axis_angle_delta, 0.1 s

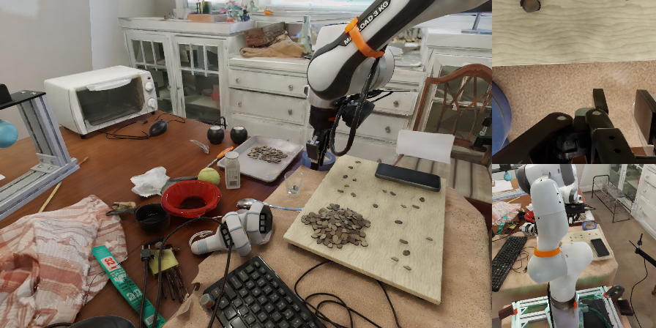R 577 -149 97, 0 1 -100, 6 100 1, 27. Camera 382 535 501, 46 -73 -51, -85 -53 0

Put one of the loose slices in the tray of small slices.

position: -3.9 -3.3 0.3; rotation: -0.78 0.18 -0.60 1.2; gripper: 2.7
